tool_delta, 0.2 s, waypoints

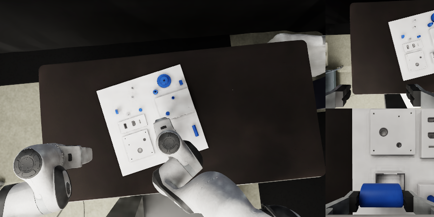R 24 1204 -17, 1 100 -1, -32 2 95, 57. L -323 993 -55, -2 100 1, 100 2 7, 78. Camera 1285, 0 99 10, 100 0 0

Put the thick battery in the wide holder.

R502511510499501500490 L500500500
